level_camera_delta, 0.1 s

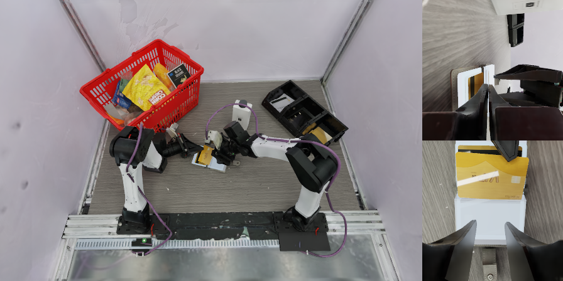R 9 920 449, -65 74 18, 25 -1 97, 40. L -80 919 497, 87 21 46, 26 -97 -5, 0. Camera 952, -3 86 50, 100 3 0

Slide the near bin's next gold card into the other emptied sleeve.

R508509496498501495501 L499498499501500500499
